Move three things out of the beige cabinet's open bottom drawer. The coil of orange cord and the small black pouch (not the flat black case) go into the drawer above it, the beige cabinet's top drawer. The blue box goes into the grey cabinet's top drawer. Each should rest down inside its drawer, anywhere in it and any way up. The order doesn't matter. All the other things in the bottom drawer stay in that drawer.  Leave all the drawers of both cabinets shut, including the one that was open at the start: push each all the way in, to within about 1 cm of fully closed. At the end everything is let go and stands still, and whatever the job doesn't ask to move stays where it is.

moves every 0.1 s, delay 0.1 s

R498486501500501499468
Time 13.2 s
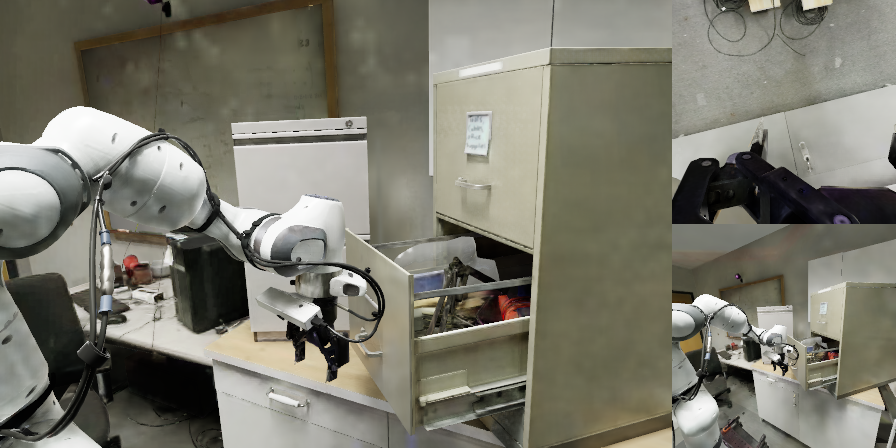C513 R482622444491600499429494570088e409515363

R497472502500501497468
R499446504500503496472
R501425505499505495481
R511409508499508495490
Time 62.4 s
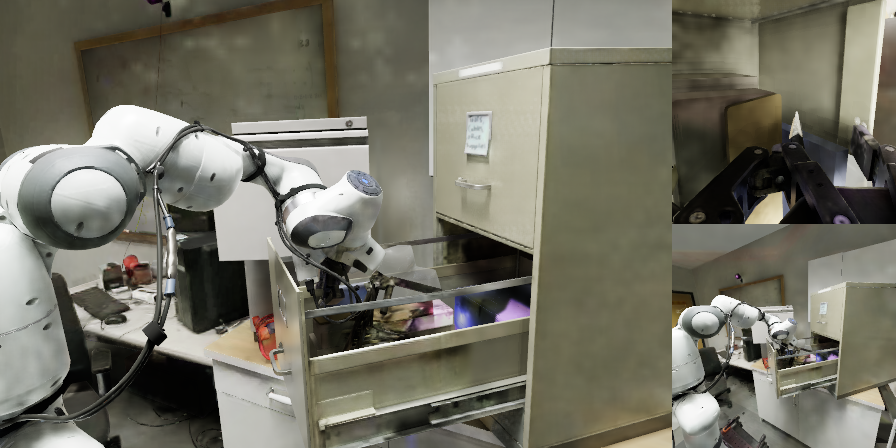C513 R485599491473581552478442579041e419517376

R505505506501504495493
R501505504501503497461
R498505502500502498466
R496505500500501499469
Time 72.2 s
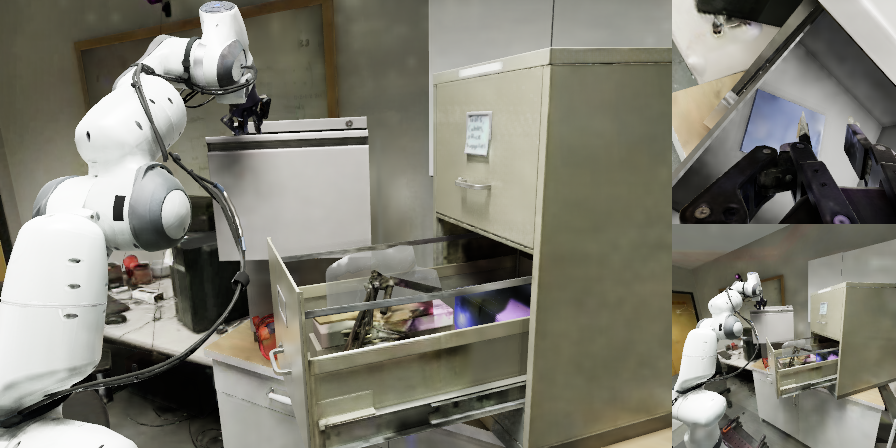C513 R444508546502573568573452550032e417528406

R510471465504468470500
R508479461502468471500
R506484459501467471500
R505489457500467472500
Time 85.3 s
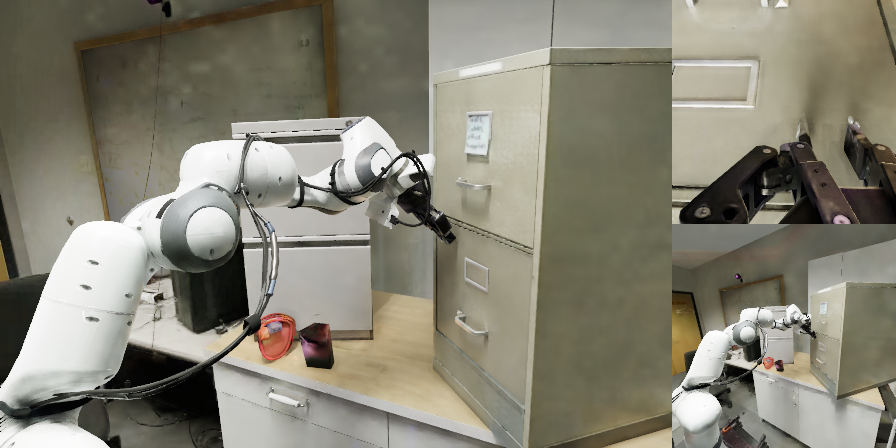C513 R561572503561578515475501597032e439537407

R526499515503497495500
R526499515503497495500
R526499515503497495500
R526499515503497495500
R513499511503497495500
R501499507503496495500
R488492501499490494508
R475485494496485494508
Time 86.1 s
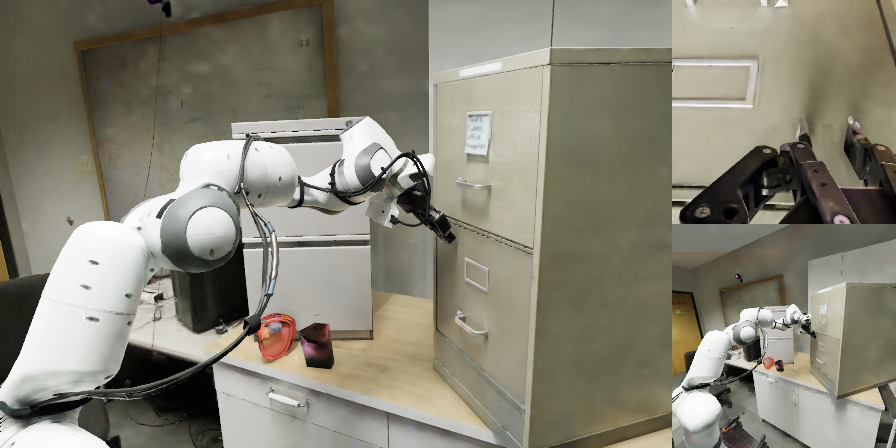C513 R561572503562577515474502597033e438536406

R469474484489476493505
R466464476484468492500
R469459472480464490500
R473458471479462489500
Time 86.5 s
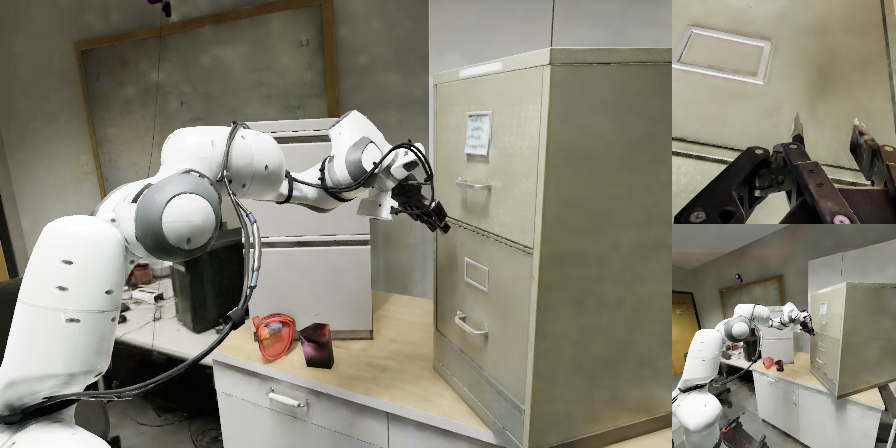C513 R556564500564574521456514589040e433530399

R476460471478462487500
R479462472477462485500
R481462472477463483500
R483462473477463482500
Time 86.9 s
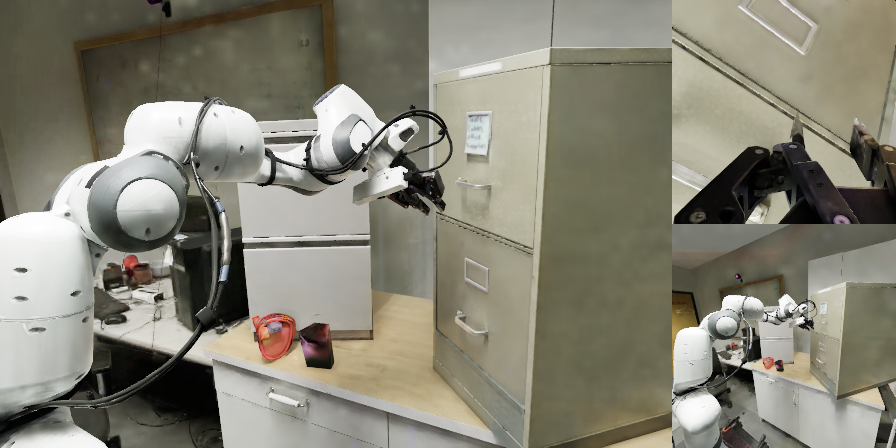C513 R551551490565571527432538563040e427522388

R489461473477465480500
R495461474477466478500
R504465475478468477500
R510469476478469476500
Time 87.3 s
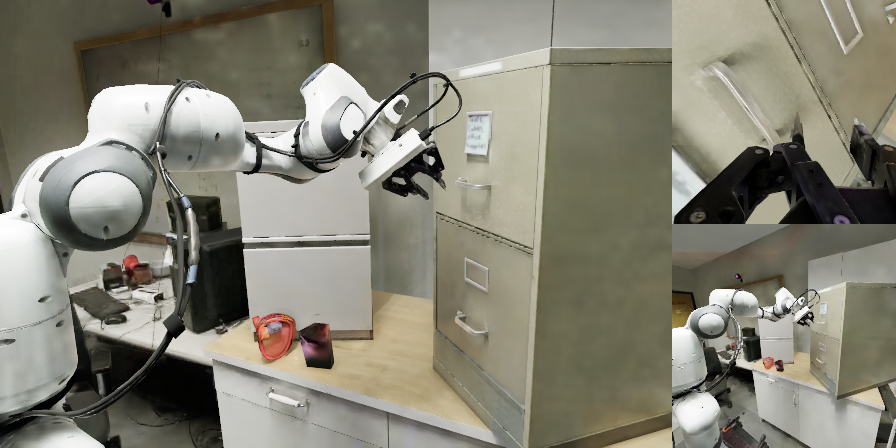C513 R549539481568565533427563527040e422518378

R520479481480472477500
R527488485482475478500
R529499494487481483488
R529507503491486488488
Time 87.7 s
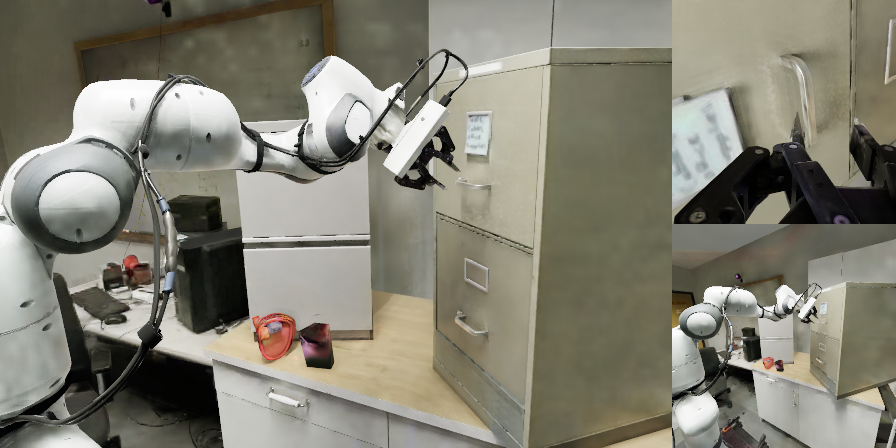C513 R555532474572557538439579496038e421517374

R524508510495491492491
R520507514497494495500
R518504515499496496500
R517500514500497496500
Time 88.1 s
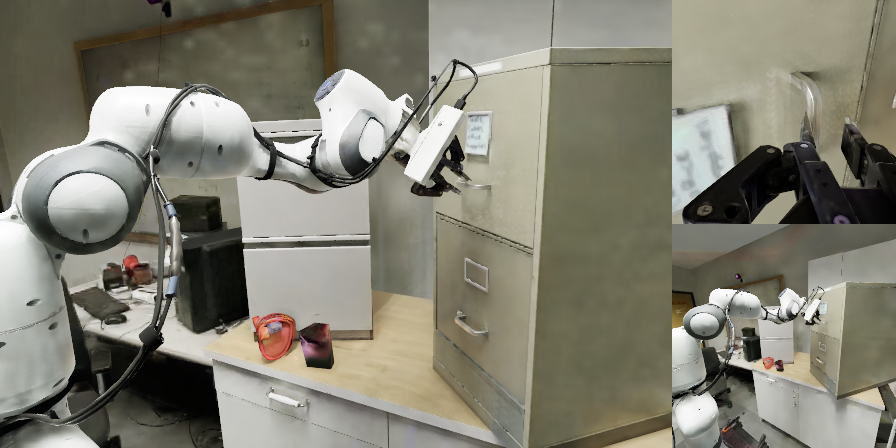C513 R560537473573556540444582486028e423518376

R519498514500498496500
R519498514500498497500
R517498512500498497472
R515497511500498497472
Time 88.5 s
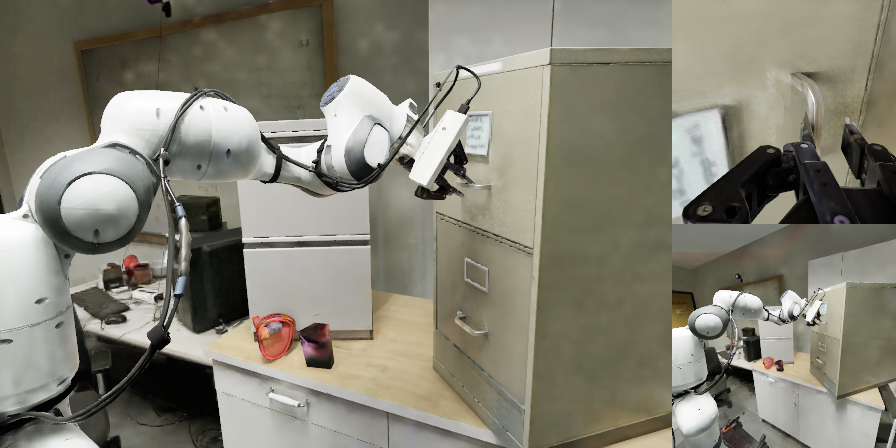C513 R562538475573555540445582486026e425519378

R512497509500498498475
R509501509500498499485
R508502508500498499488
R508502508500498499488
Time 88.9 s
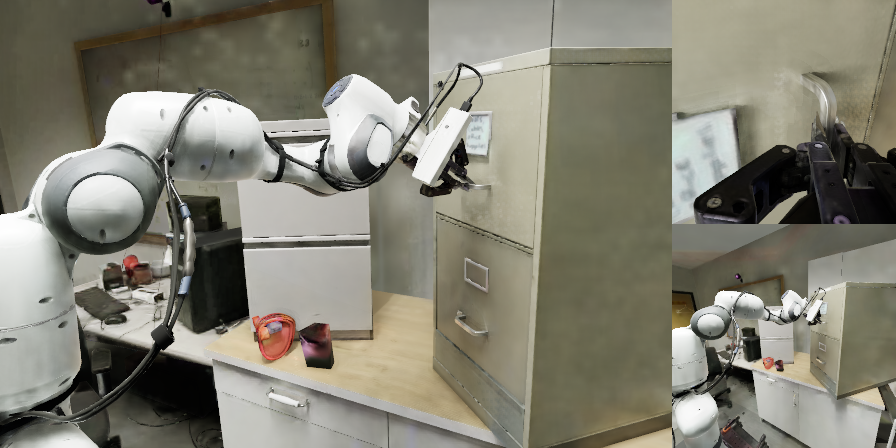C513 R564537476573554541446583486012e426519379

R508502508500498499488
R508502508
R508502508
R508502508
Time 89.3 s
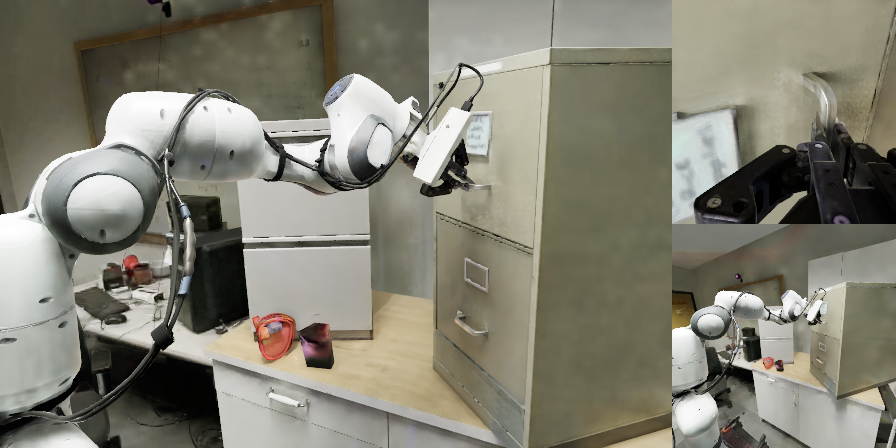C513 R564537476573554541446583485012e426519379

R508502508
R501502506
R493502504
R484502502
R475502499
R456502494
R438502488
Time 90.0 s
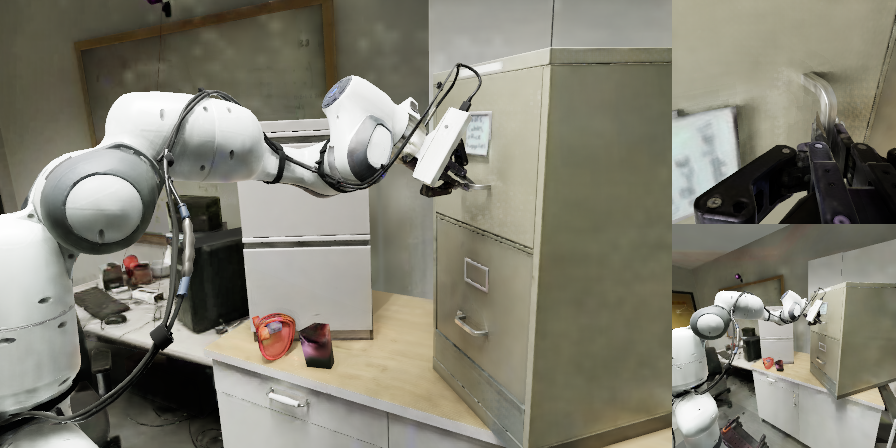C513 R563537475574553541448584485012e425519378

R417502482
R401502478501498502490
R391502475501498502490
R385502474501498502490
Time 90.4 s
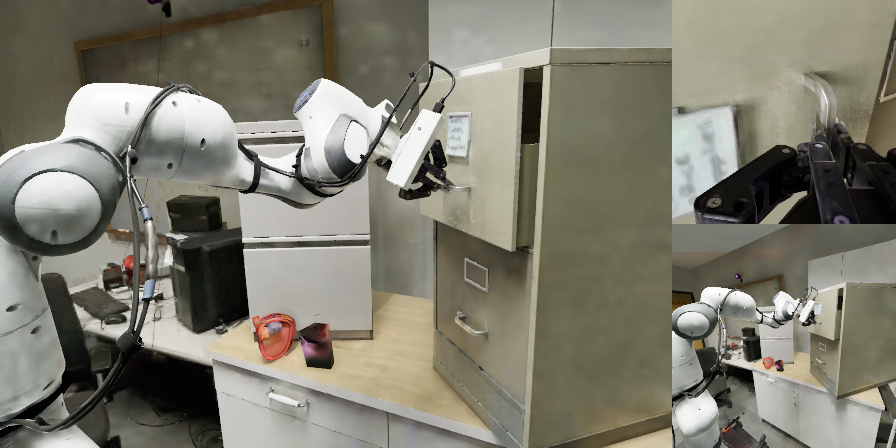C513 R550537472575552540449585485012e416516369

R383502473501498502490
R383502474501498502490
R384502474501498502490
R386502475
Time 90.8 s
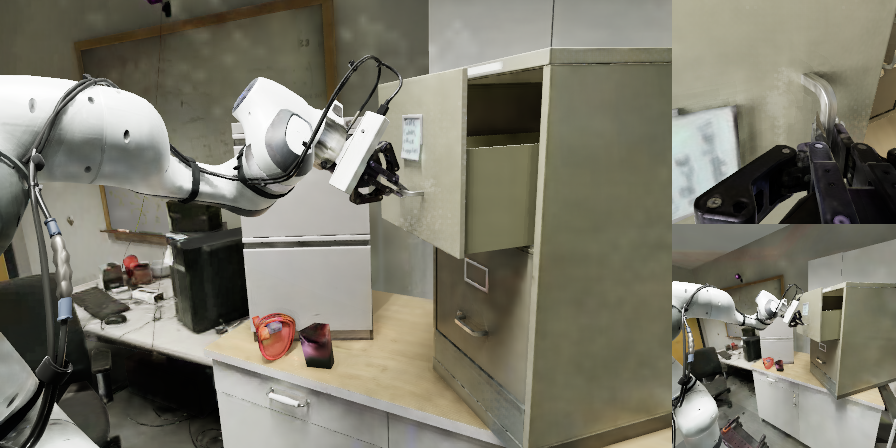C513 R525537465574554540447584485012e401516353

R388501475
R389501476
R390501477
R391501477502498499490
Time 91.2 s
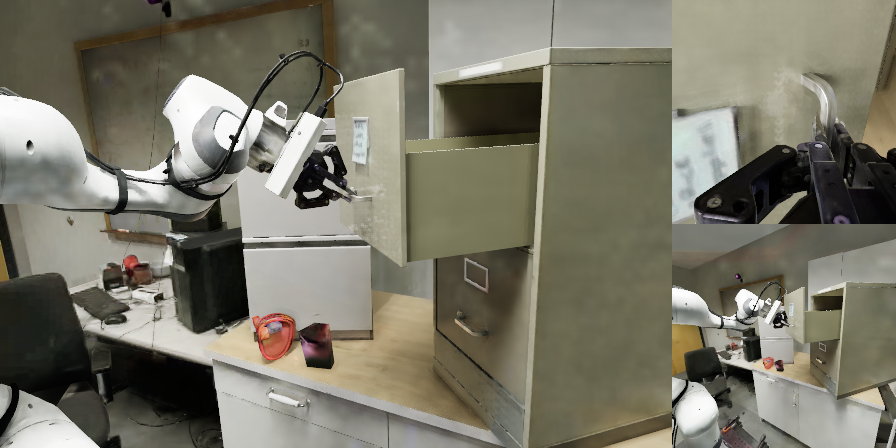C513 R501537457574555539446583485012e386521337

R391501477502497499490e454548440
R392501478502497499490e459551443
R397501479502497499490
R402500481502497499490
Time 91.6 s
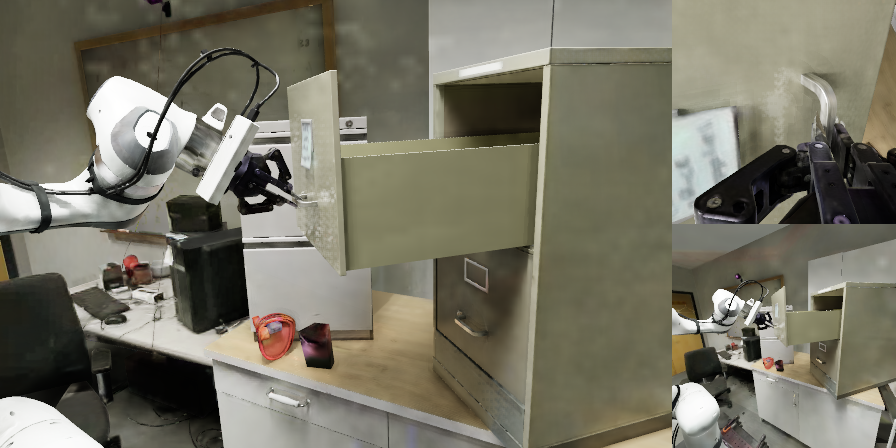C513 R476537450574555539446583485012e375531324

R418500486503497499490
R432500490503497499490
R447500494503497500490
R456500497502497500490
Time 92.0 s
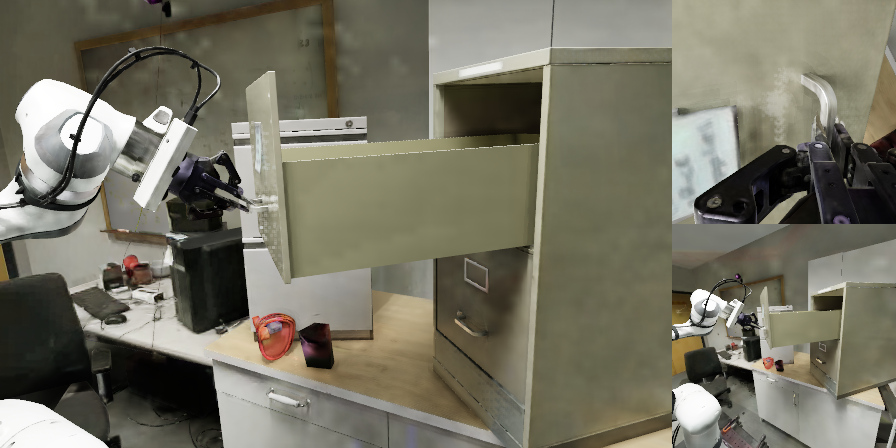C513 R457537445574554539447584485012e369542314

R461500499502497500490
R462500499502498500490
R467500500502498500490
R472500502502498500490
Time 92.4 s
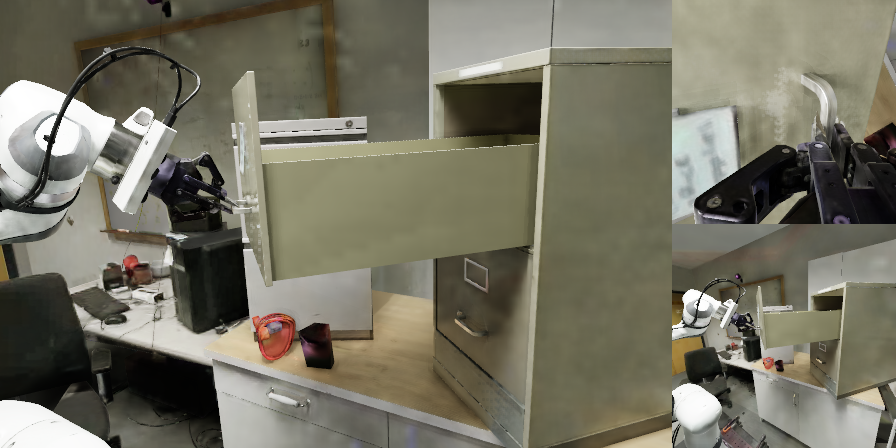C513 R451537443574554539447584485012e368545311

R476500503502498500490
R479500504502498501490
R480500504502498501490
R480500504502498501490
R480500504502498501490
R480500504502498501490
R490500502502498501490
R500500500502498501490
R500500500502498501540
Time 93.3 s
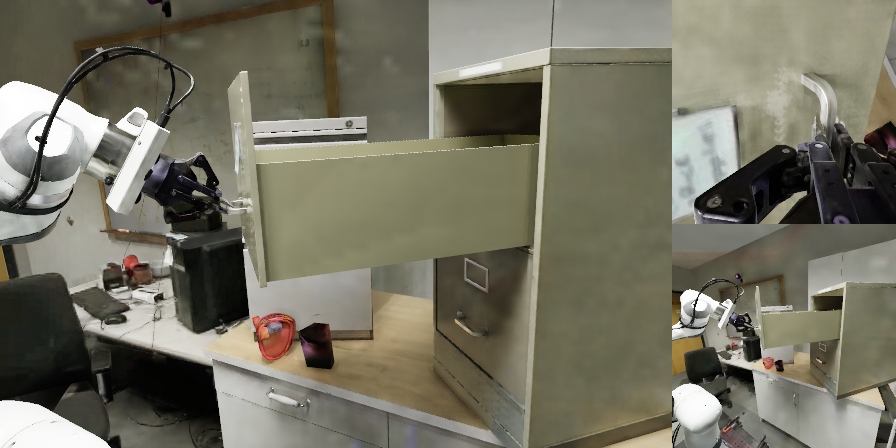C513 R449537443575554540448584485012e368546310

R500500500502498501540
R500500500501498500540
R498499502501498500532
R497499502501498499523
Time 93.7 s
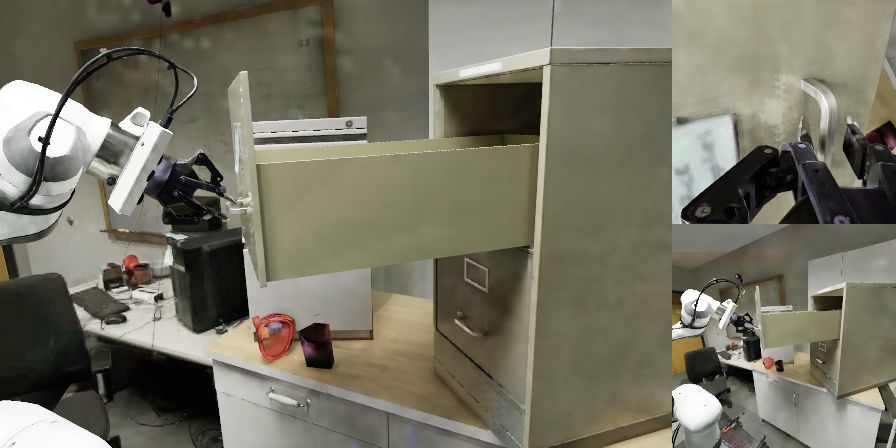C513 R450537442574554540447583485035e368546310

R497499502501498499515
R498499501500498499506
hold
hold
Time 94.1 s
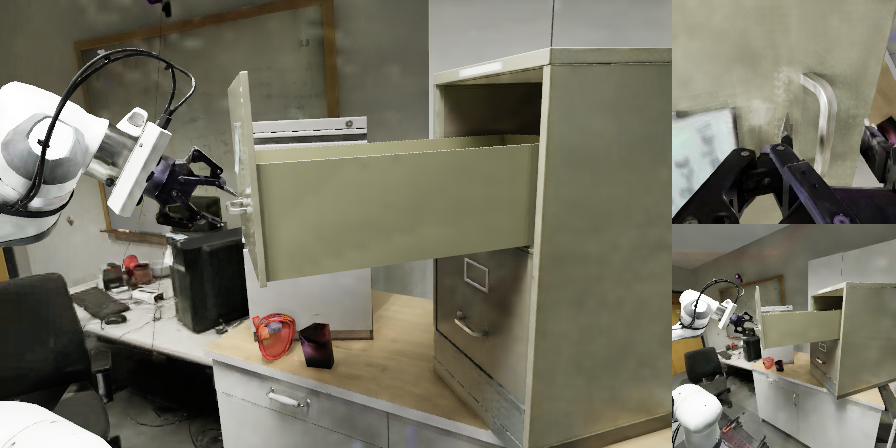C513 R449537443574553542447584486054e369547309

hold
hold
hold
hold
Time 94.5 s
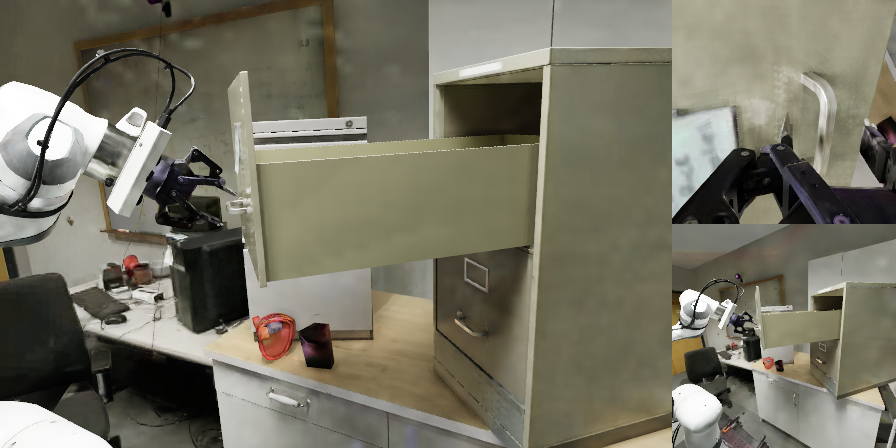C513 R449537443573553542448584485054e369547309

hold
R490495496500500501500
R479489493501500502500
R464497501502497506500
R453505509503496510500
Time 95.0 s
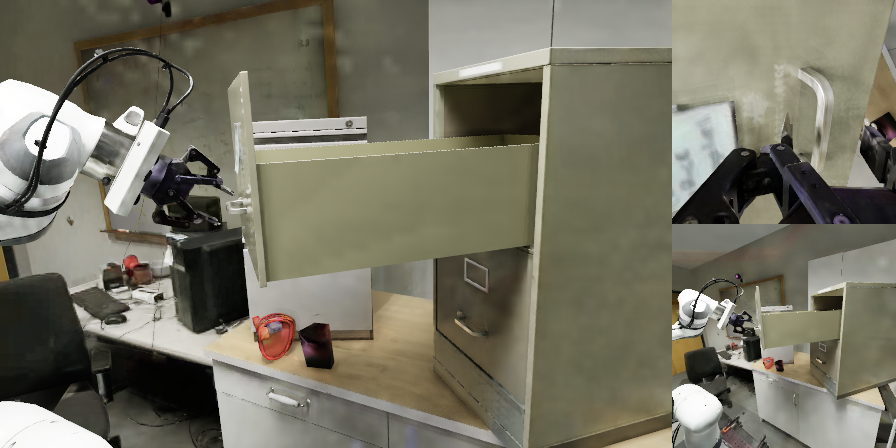C513 R447536443572554544447583485054e369547308

R447523527504493516500
R446537540505492521500
R450549553506491525500
R453556564506491528500
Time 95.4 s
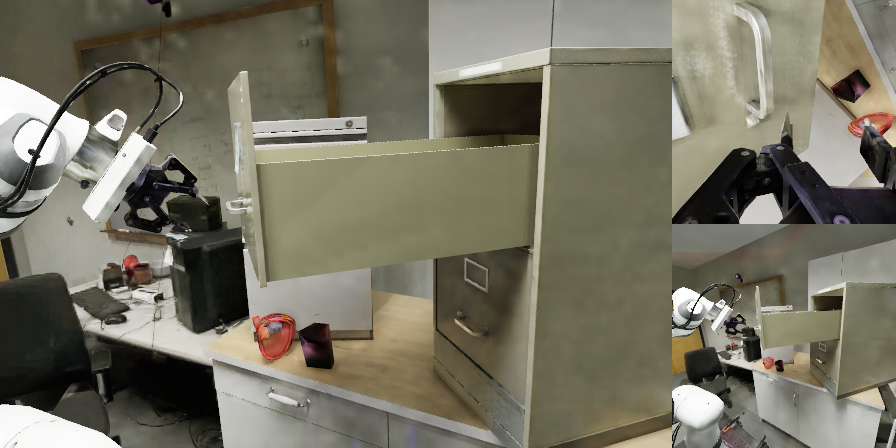C513 R432542450558562554436575483054e374547306

R457560570506492530500
R461561573505492531500
R466561575504494532500
R470561577503495532500
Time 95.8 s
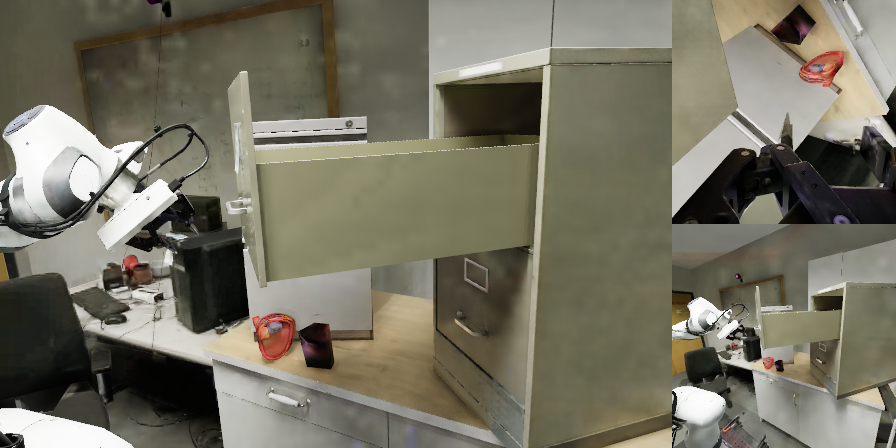C513 R419559469532570564419555480054e383537312

R474561580501497532500
R477562582500499531500
R482561585499502529500
R486559588498504526500
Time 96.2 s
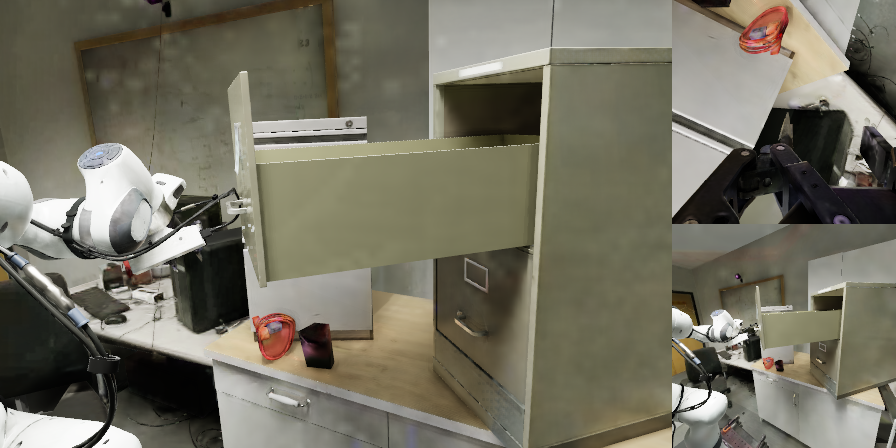C513 R412576489506573568407528478054e396523330

R493556592497508523500
R498554595496510520500
R506552597496514517500
R512552598496516516500
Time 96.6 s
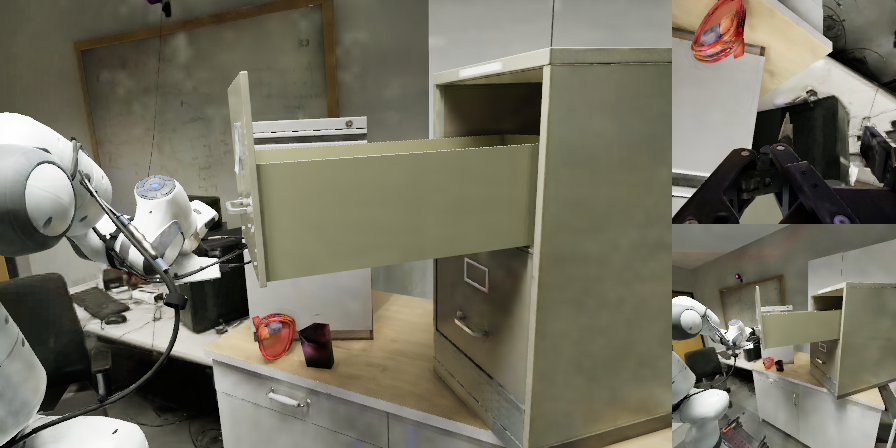C513 R411593511494574567401504486054e405516358

R521551596495521515500
R527550594494525515500
R533545584494528514500
R538540575493530512500
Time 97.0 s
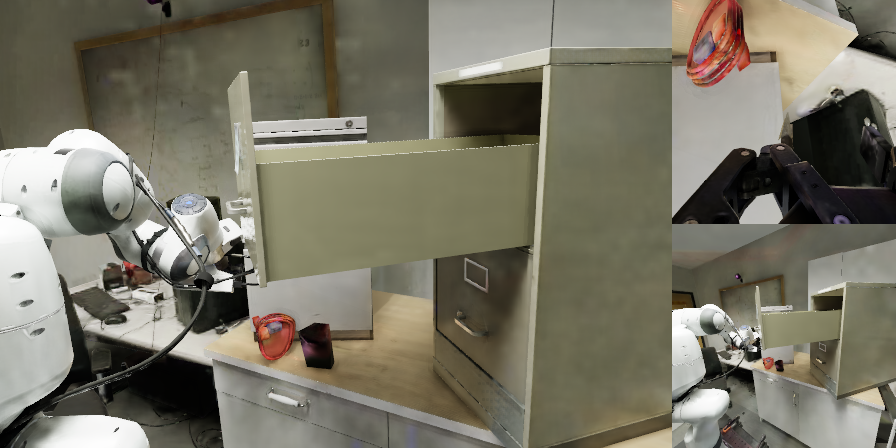C513 R418608534496577564401489508054e406519387

R541533560492531510500
R543527549491532509500
R545521535490535507500
R547517526489537506500
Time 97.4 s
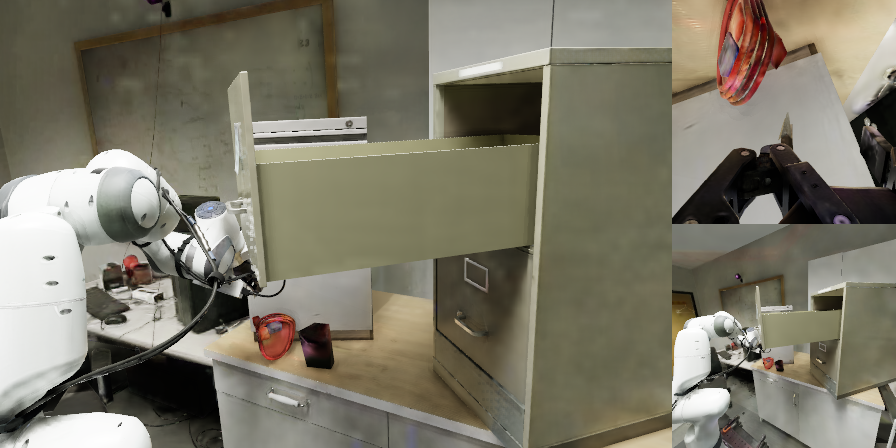C513 R432618549507581558410480539054e406527405

R549514513488540506500
R551512504488543505500
R552511495488545505500
R551511488488547504500
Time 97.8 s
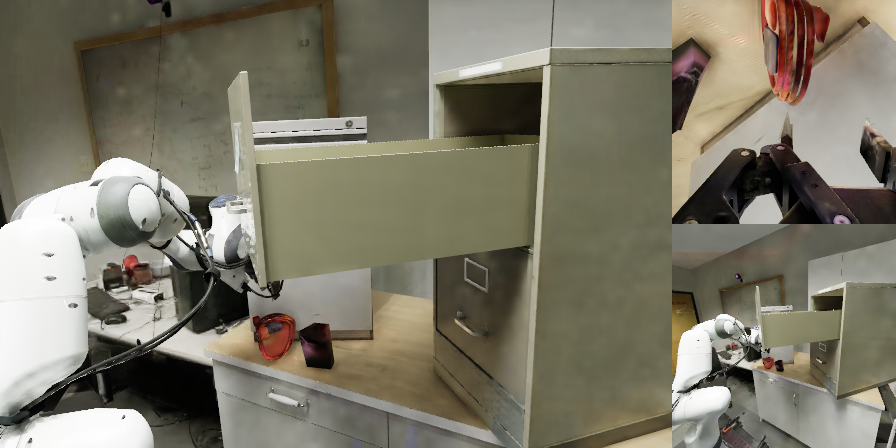C513 R448621550520588543434479573054e403533414

R549515482488547504500
R548518478488548504500
R545527476489547503500
R542534475489547503500
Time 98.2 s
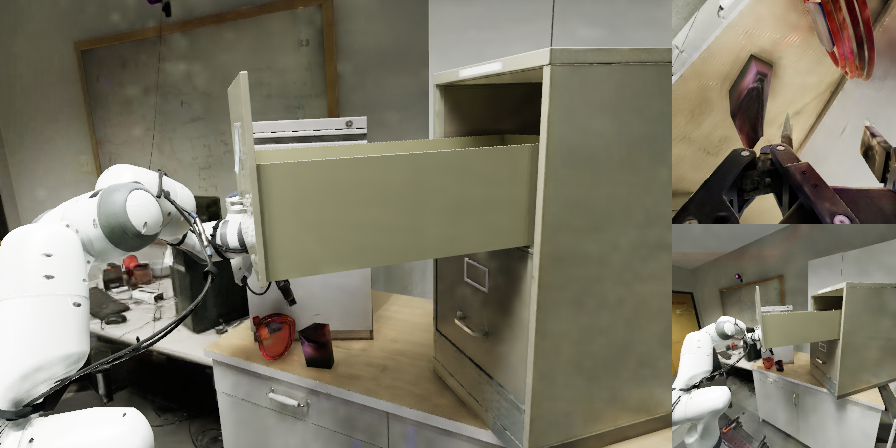C513 R463625543529593522475485596054e402538420

R534536479491542503500
R527535483492536503500
R517525491495524501500
R508514497496515500500
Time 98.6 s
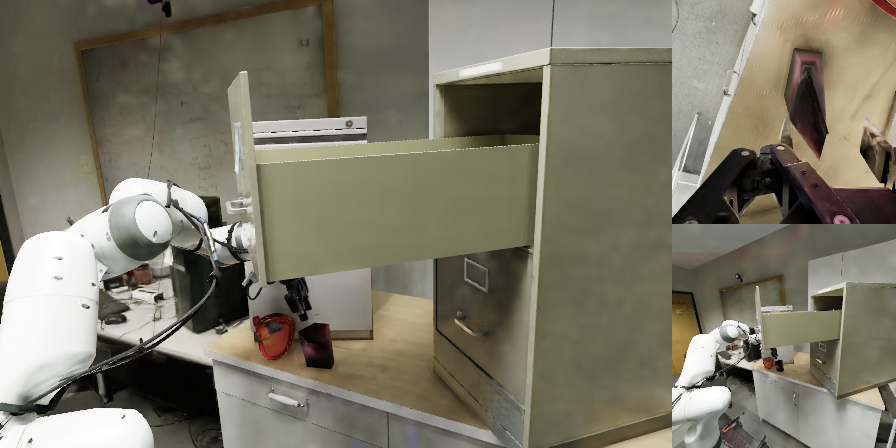C513 R473634535530595503514493599054e404545426

R502507500497509500500
R498502501497506501500
R499502500498505501500
R500503499498504501500
